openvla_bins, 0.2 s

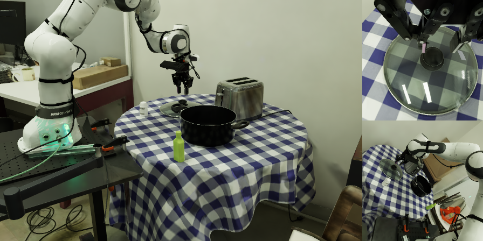R 9 -147 1710, 2 93 37, 73 24 -64, 46. Camera 609, 0 -93 -38

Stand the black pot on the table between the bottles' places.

128 128 128 128 128 128 133
